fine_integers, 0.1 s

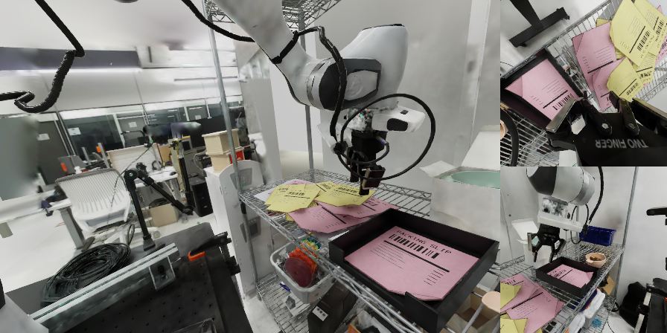R 723 55 135, 12 24 -96, 48 83 27, 56. Camera 308 -266 342, 32 92 -23, 92 -36 -16
72290,5473,13536,7889,29510,4063,5571

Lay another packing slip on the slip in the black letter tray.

75401,8252,11952,7705,29521,3939,5571
